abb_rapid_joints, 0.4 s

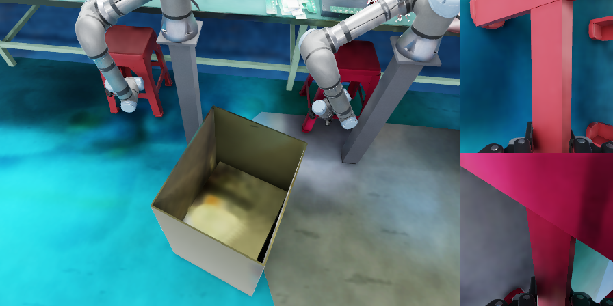R joints 15 -213 -90 -5 70 33, 202 -351 143, 49 -47 -74, 82 -4 57, 26. L joints 10 -205 -75 6 56 10, 213 914 162, 56 3 -83, 83 1 56, 31. Camera -1091 153 1555, 56 5 -83, 11 -99 1
T_ROB_R: MoveAbsJ [14.9,-212.6,-90.2,-5.4,69.6,33.0], vmax, fine, tool0;
T_ROB_R: g_MoveTo 25.8;
T_ROB_L: MoveAbsJ [9.8,-205.4,-74.7,5.6,56.3,9.9], vmax, fine, tool0;
T_ROB_L: g_MoveTo 31.2;

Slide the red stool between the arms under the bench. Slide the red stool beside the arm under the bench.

T_ROB_R: MoveAbsJ [13.7,-212.6,-90.2,-5.2,69.2,32.5], vmax, fine, tool0;
T_ROB_R: g_MoveTo 0.4;
T_ROB_L: MoveAbsJ [9.2,-205.3,-74.5,5.4,56.3,9.8], vmax, fine, tool0;
T_ROB_L: g_MoveTo 0.3;
